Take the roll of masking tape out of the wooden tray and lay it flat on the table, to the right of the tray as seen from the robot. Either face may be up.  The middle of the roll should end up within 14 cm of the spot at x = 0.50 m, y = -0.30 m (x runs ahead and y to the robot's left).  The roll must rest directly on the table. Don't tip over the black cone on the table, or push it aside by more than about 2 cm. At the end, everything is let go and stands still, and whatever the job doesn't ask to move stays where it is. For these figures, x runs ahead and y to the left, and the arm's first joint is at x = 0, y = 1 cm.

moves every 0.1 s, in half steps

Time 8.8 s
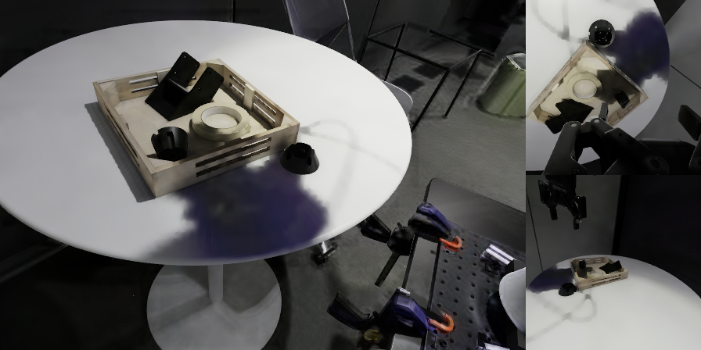C542 R519523360470594483483477404084e638446305

R482518509500510494470
R463536518503522488470
R433564531503532484472
R408584546507536480481
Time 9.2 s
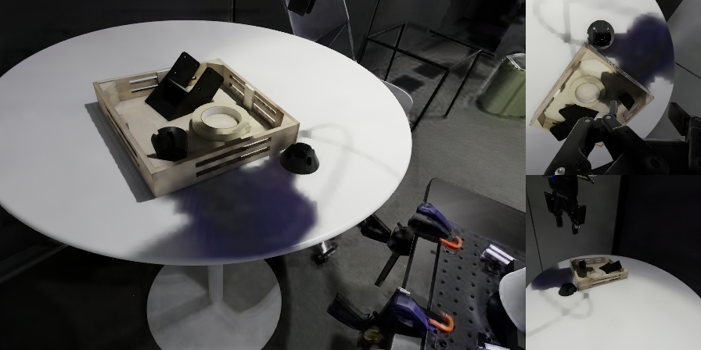C542 R515528361473595485473478406060e633445307

R391596557507538478490
R381602567507538476500
R379606569505538476500
R379608571505538478500
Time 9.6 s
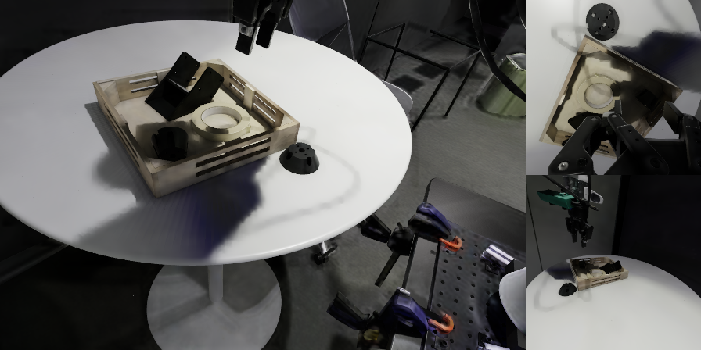C542 R501544367481598491454483413054e613446313

R383612567507540478500
R389616563507540478500
R403612554507538480500
R418606544507538480500
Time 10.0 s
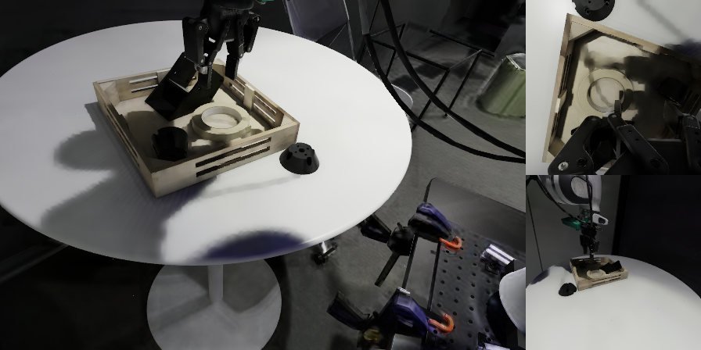C542 R489562373491599495437491423054e593453321

R440586535507538480500
R457564528509538480500
R473534523507528486500
R483508517504518490500
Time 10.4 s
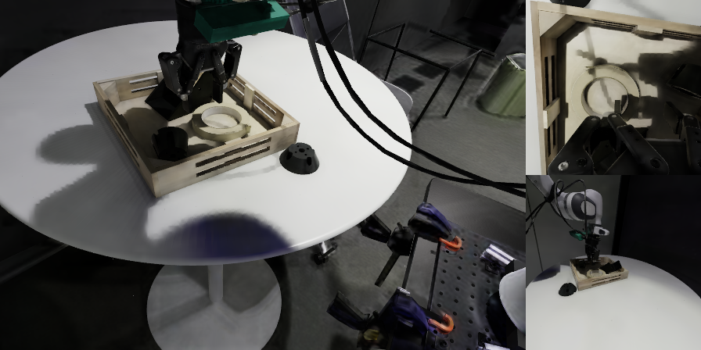C542 R483573376498600498425497434054e582460324

R491494516504510494500
R495486514504506496500
R497488512
R500490508
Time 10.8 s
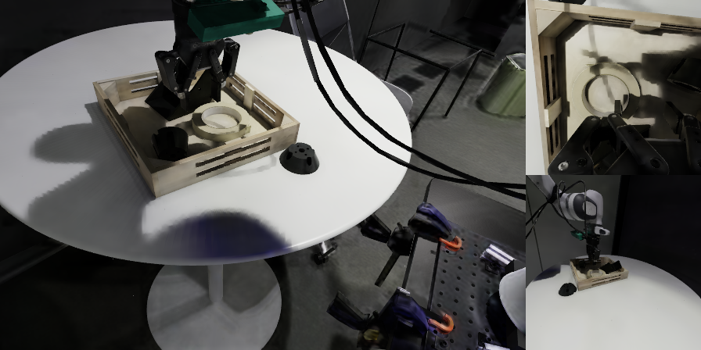C542 R482573377499600499423499436054e580461324

R498492506
R498496504
hold
hold
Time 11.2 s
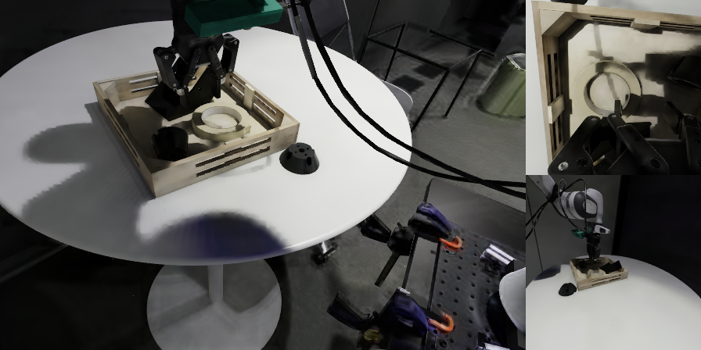C542 R482572377500600500422500437054e580461324

R500504502
hold
hold
hold
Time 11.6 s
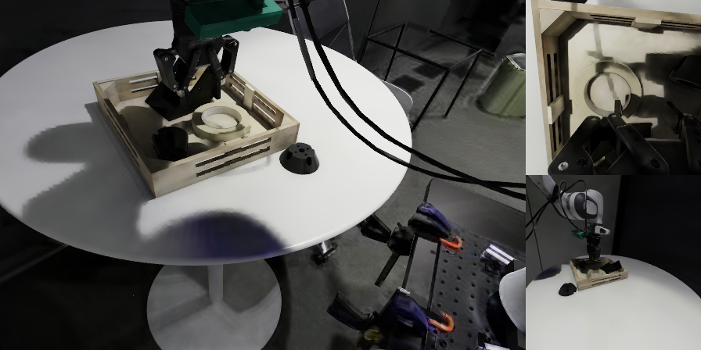C542 R482572378500600500422500437054e580462324

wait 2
R498520502
R496542504
R494562506
R492574506
R492570506
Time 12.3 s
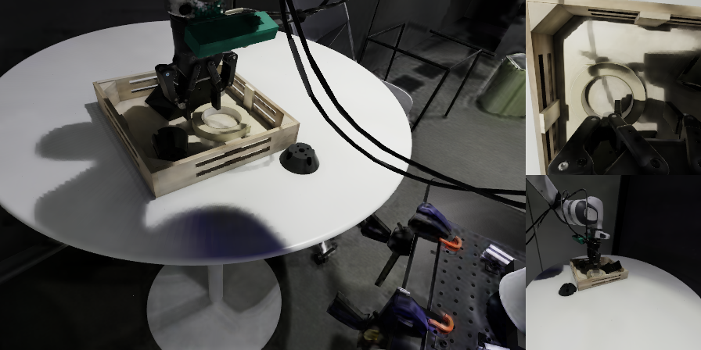C542 R482580378502600500422502437054e577464325

R492560504
R492542502
R492526500
R494512498498498506500
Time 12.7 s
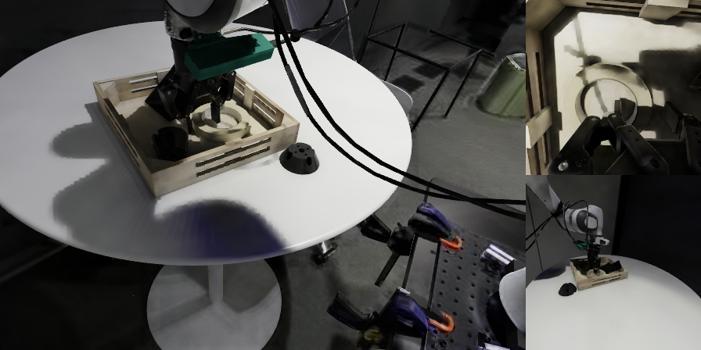C542 R482586379503600501422503437054e574467326

R494506498498498506500
R494502498498500506500
R494502498498500506500
R494502496498500506460
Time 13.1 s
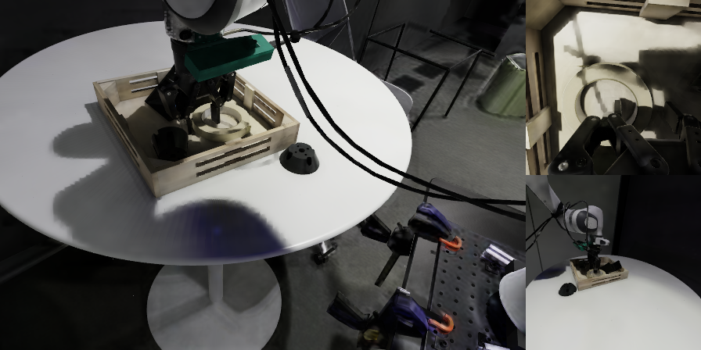C542 R482587379503600501422503437053e574467326

R494502496498498506460
R496502496496500504460
R498504494496498504460
R500504496498498502465
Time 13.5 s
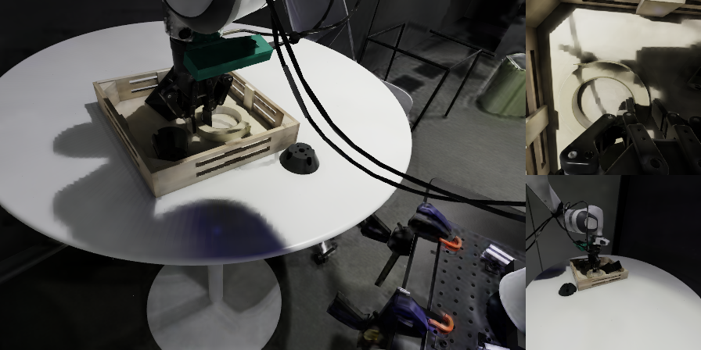C542 R481586379501600500422501437023e574467326

R502504498498498502474
R502502498498500500480
R502502498498500500480
R502502498500500500480
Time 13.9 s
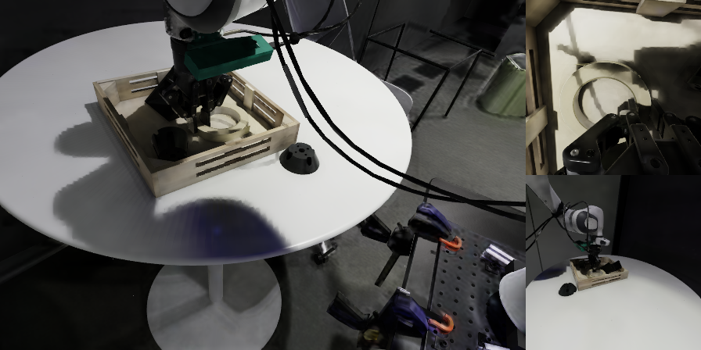C542 R481587379500600500423500437020e574467326

R502502498
R502502498
R502502498
R502502498
R504484494
R506466492
R511432488
R515396485
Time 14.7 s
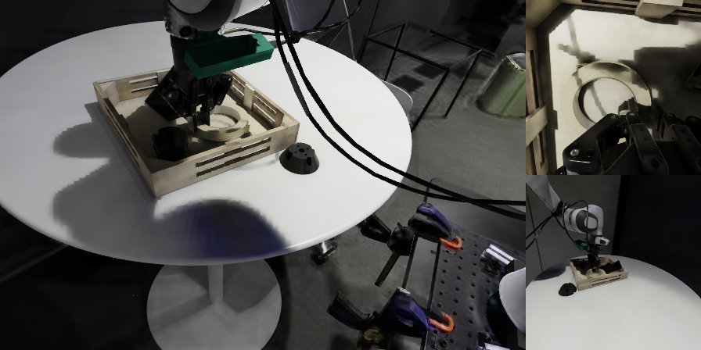C542 R481584378500600500423500437020e575466326

R519378483
R523374481
R523406485
R522440491
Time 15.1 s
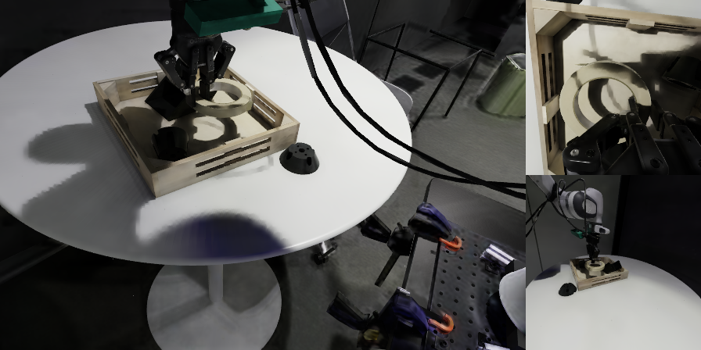C542 R481570376498600499423497436020e581461324

R520468497502502494490
R516484501502502494490
R514486501502502494490
R512482503504502494490
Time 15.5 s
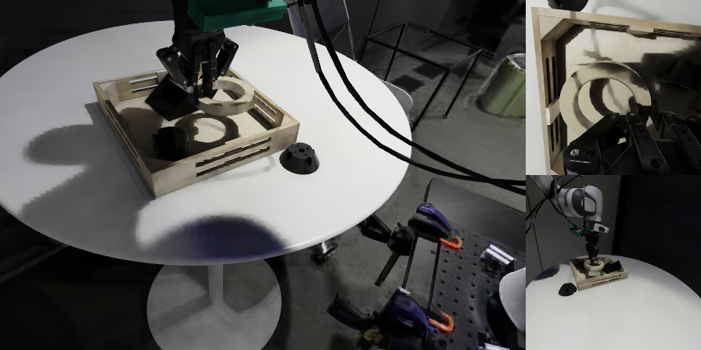C542 R483570375498600498423498436020e582460323

R510482504504502494490
R506482504
R502486502
R498492504
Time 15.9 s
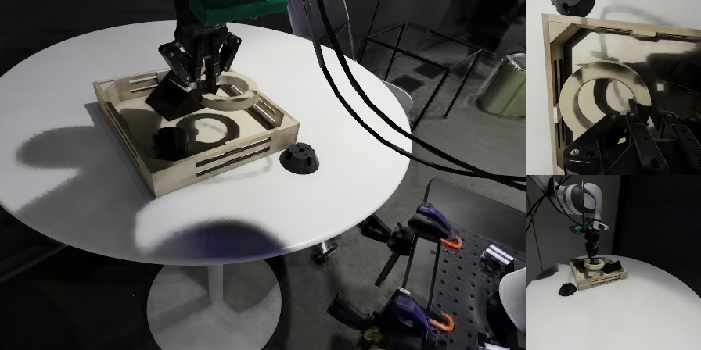C542 R484567375500600500423500437020e583459322

R496498504
R496502504
R496504504
R496504502
R496504502
R496504502
R496506502
R496506502
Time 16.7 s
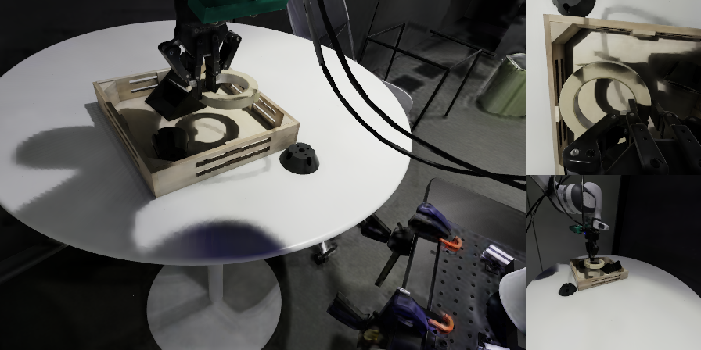C542 R484567376501600500422500437020e583459322

R496504502
hold
hold
hold
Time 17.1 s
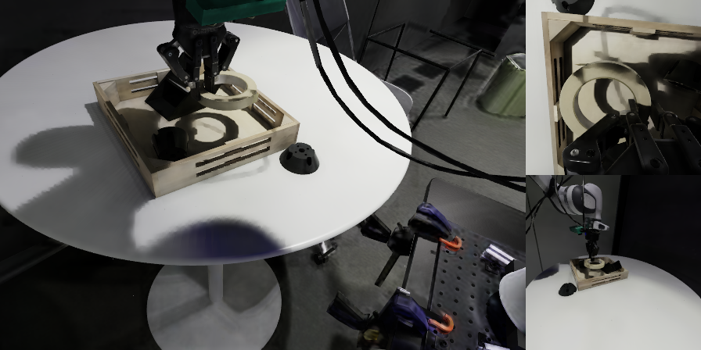C542 R483567376501600500422501437020e582459323

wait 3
R525498517
R548494536
R583492564
R614488583
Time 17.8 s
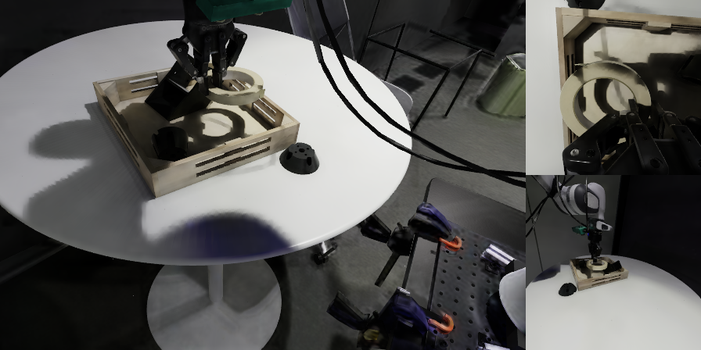C542 R488567382502600501421502438020e584459324

R638486592
R648484593498494504490
R648486587498494506490
R644490583500494506490
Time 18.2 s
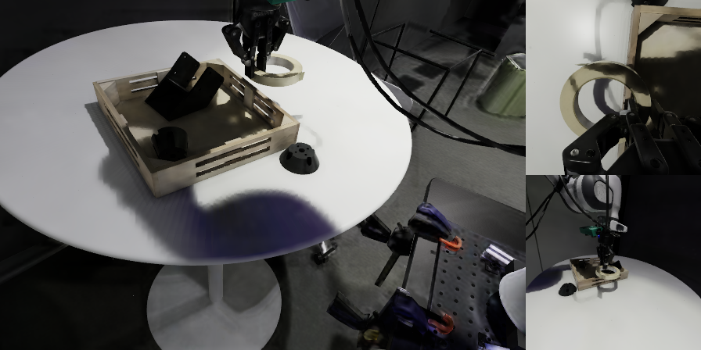C542 R508566400503600500421502438020e591456327

R638496580500494506490
R634500582500494506490
R630512582502494506490
R628522584502494508490
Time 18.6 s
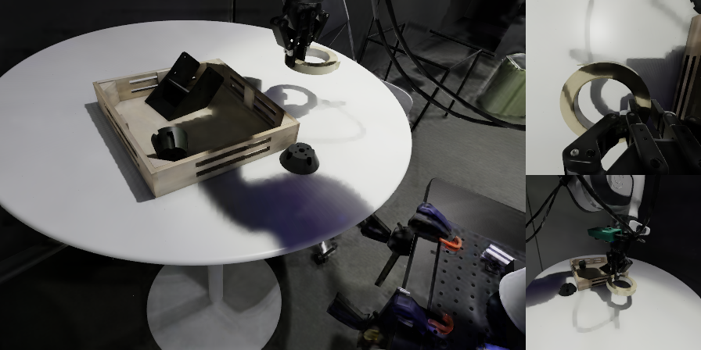C542 R529566415504600499421502438020e597454329

R613546571502496508490
R597566561500496508490
R562586537500496508490
R533598522500496508490
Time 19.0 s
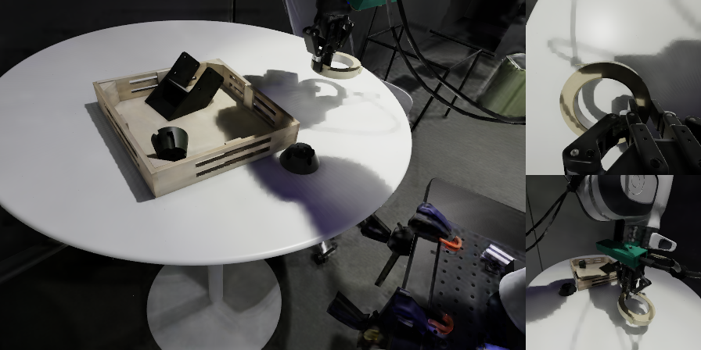C542 R544574425503600499422502438020e598455333

R510594508502496506490
R498586502502496506490
R494562498502496506490
R494542498502498508490
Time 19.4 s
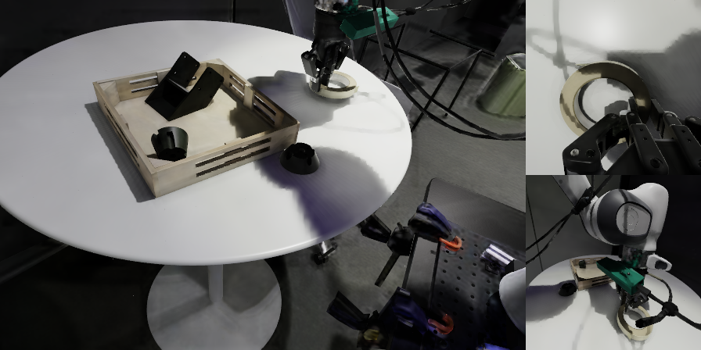C542 R545586426504600499422503437019e594458337

R496522498502498508490
R496510496502498510490
R496508496500498508534
R498508496500498508534
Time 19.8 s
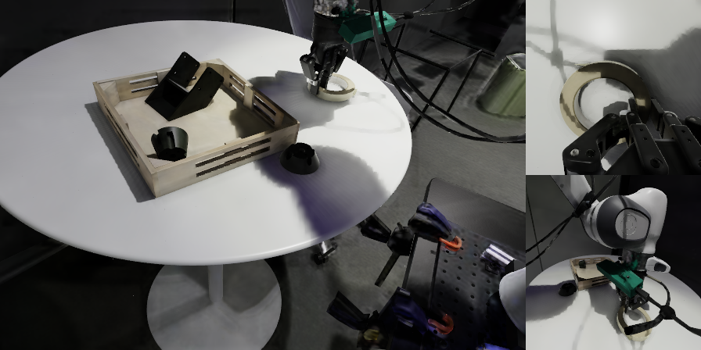C542 R545587426504600500422503437023e593459338

R498508496500498508534
R498508496500498508526
R500508496500498506518
R502506496500500504510
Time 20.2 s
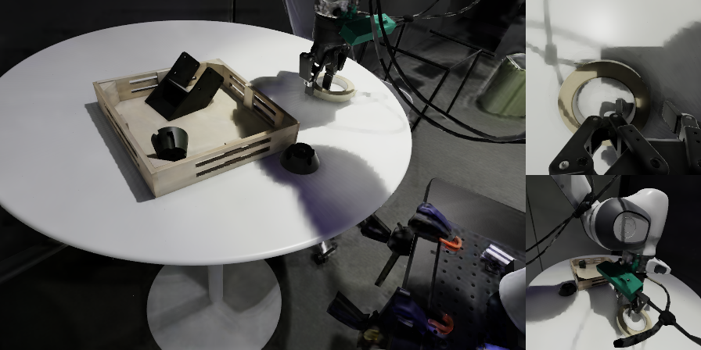C542 R545588426501600499423500437053e593459338

R502502496
hold
R498496496
R498496498
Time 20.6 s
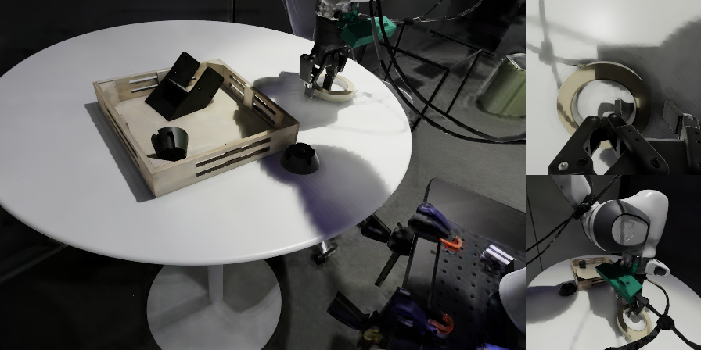C542 R545588425500600499423500437054e593459338

R500496498
R500496498
R500496498
R502496498
R502474498
R502454498
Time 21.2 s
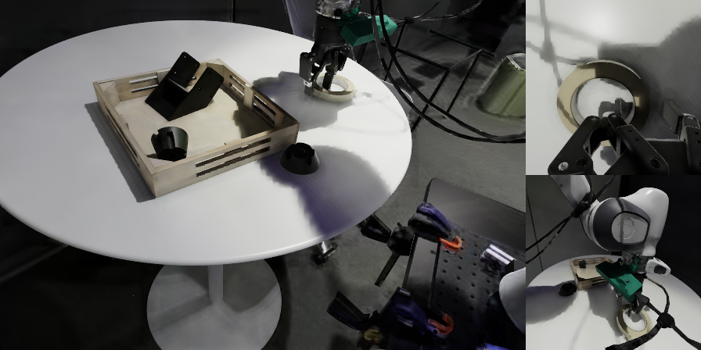C542 R544587426500600500423500437054e594458337

R502416498500500500530
R506386496500500498530
R510380498500500496528
R510382498500500494519
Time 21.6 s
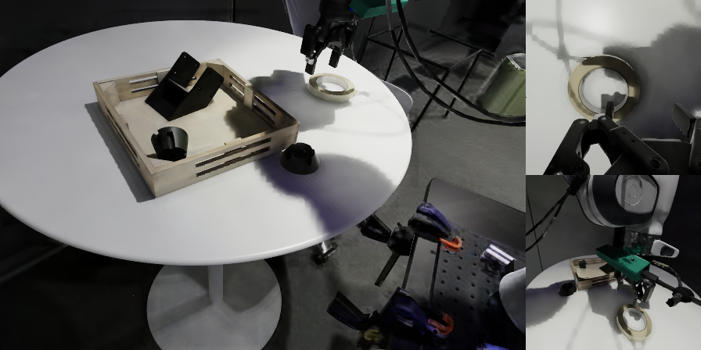C542 R544573425497600500423497436076e600454333

R510422500500502492512
R508460502500502492500
R506490504498502490500
R508504506498504490500
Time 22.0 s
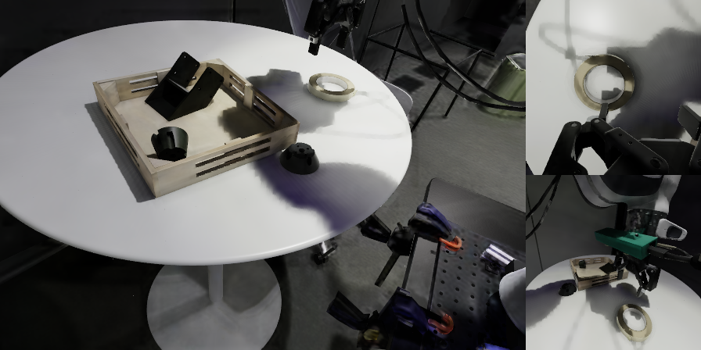C542 R544565424496600500424496436083e604452330

R506506506500504490500
R506504508500502490500
R504504510500502490500
R500502510500502494500
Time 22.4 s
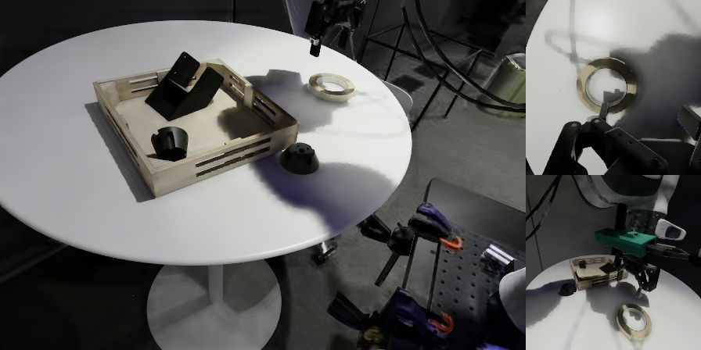C542 R545565424499600500423499436083e603452330

R498502510
R500502508
R500500504
hold
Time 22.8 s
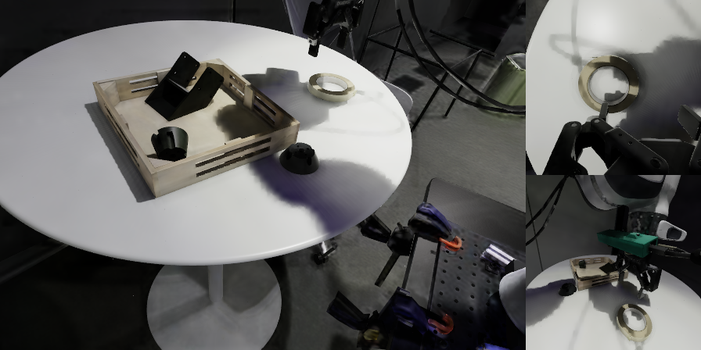C542 R544565426500600500422500437083e602453331

hold
R500498496
R502498496
R502498496
R502498496
R502498496
R502498496
R502498496
R502498496
R502498496
R502498496
R502500496
R502500496
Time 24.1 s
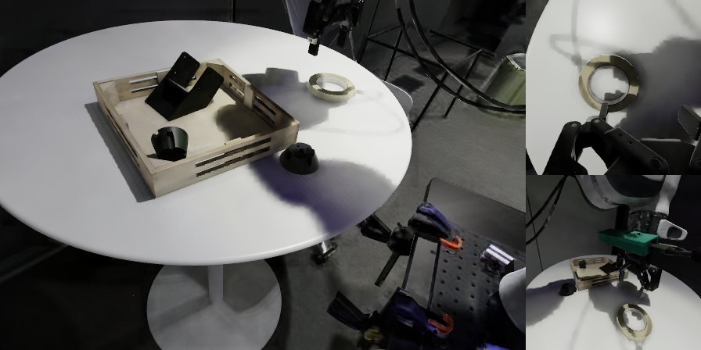C542 R544565426500600500422500437083e602453331

R502502496
hold
hold
hold
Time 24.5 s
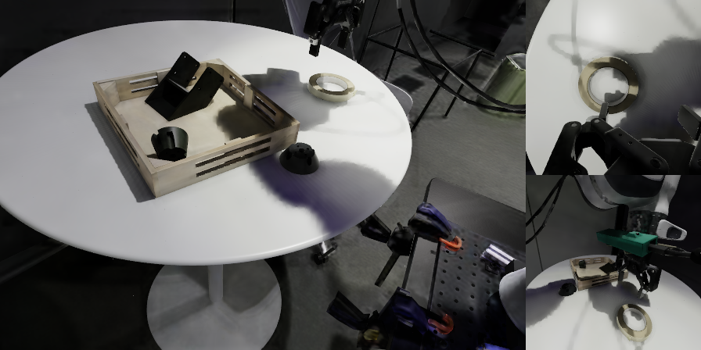C542 R545565425500600499422500437083e602452331

hold
hold
hold
hold
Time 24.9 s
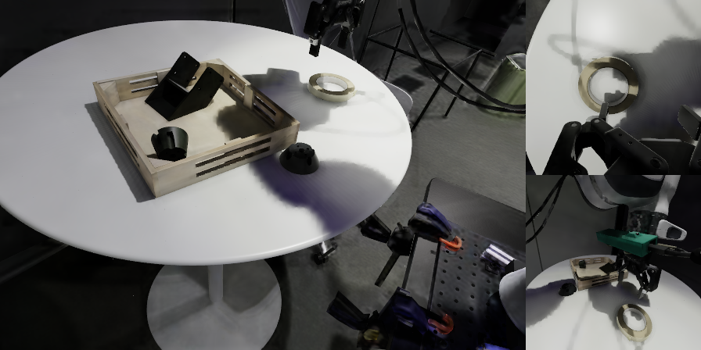C542 R545565425500600499422500437083e602452331

done
